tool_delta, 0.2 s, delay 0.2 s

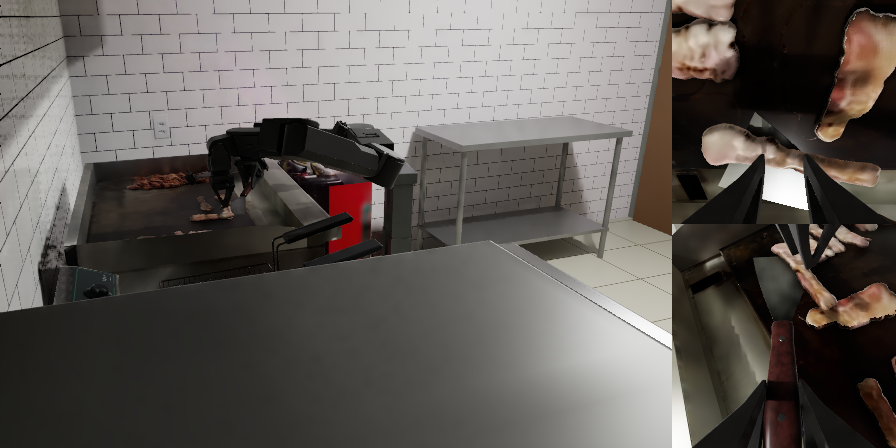R -287 549 1871, -3 64 -77, -97 16 17, 24. L -340 555 1717, 6 100 1, -32 1 95, 30. Base. Camera 995, 0 34 94, 100 0 0

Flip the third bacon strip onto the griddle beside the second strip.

R482511466491506495476 L498545481500507506499 B500500499
